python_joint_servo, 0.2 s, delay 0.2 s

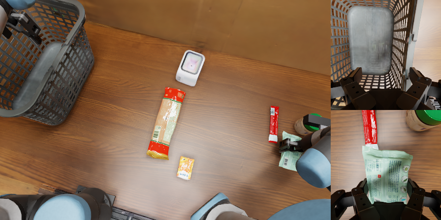R joints -219 -89 137 -138 -90 -39, 368 -375 79, -1 0 -100, 1 -100 0, 64. L joints -165 -94 97 -93 -90 15, 409 500 346, -1 0 -100, 0 -100 0, 85. Camera 141 24 820, 33 9 -94, 26 -97 0
right.servo_j([-3.817, -1.561, 2.398, -2.403, -1.571, -0.682])
right.gripper.move(0.064)
left.servo_j([-2.871, -1.639, 1.701, -1.627, -1.575, 0.267])
left.gripper.move(0.085)

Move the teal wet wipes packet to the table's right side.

right.servo_j([-3.946, -1.395, 2.350, -2.526, -1.573, -0.812])
right.gripper.move(0.024)
